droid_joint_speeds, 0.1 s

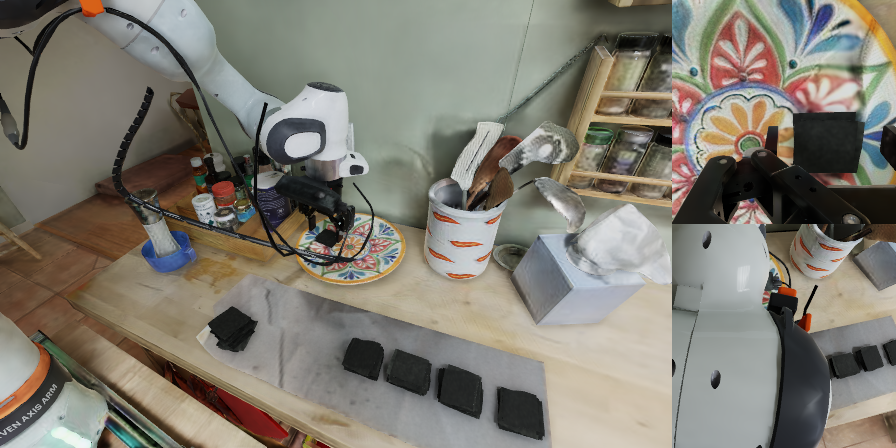R joints -7 25 -11 -117 15 138 -27, 558 -168 37, -3 9 -100, 7 99 9, 76. Camera 34 -536 524, 68 44 -58, 49 -87 -7

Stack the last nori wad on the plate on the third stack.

[0.01, 0.03, -0.01, 0.01, -0.01, 0.00, 0.03, 0.14]
